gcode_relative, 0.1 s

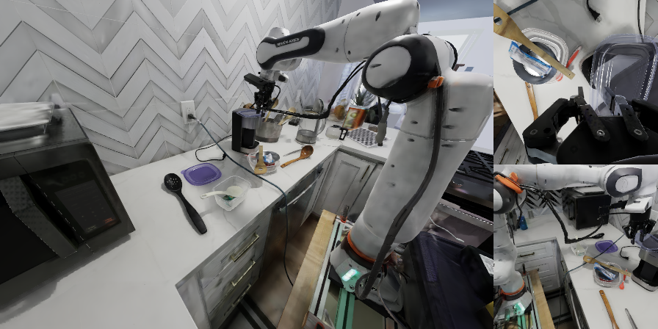R 599 -245 273, 18 -5 -98, 93 -31 19, 37. Camera 160 493 480, 48 -70 -53, -80 -59 6

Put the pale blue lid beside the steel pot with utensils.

G91 G1 X0.0 Y0.0 Z0.0 A0.0 B0.0 C0.0 S37.3
